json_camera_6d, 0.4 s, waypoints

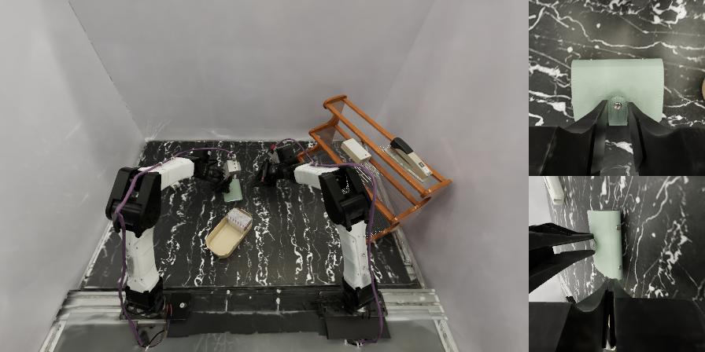R -46 30 921, -79 12 60, 59 40 70, 0. L -153 49 930, 65 30 70, 23 80 -56, 21. Camera 812, 1 -62 -79
{"right": {"position": [-0.046, 0.030, 0.921], "rotation": [0.158, -0.907, 0.391, 0.587, 0.405, 0.701], "gripper": 0.000}, "left": {"position": [-0.153, 0.049, 0.930], "rotation": [0.721, -0.523, -0.455, 0.229, 0.799, -0.556], "gripper": 0.021}}

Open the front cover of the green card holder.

{"right": {"position": [-0.046, 0.023, 0.918], "rotation": [0.157, -0.906, 0.394, 0.571, 0.409, 0.712], "gripper": 0.000}, "left": {"position": [-0.147, 0.068, 0.933], "rotation": [0.703, -0.550, -0.450, 0.211, 0.766, -0.608], "gripper": 0.008}}
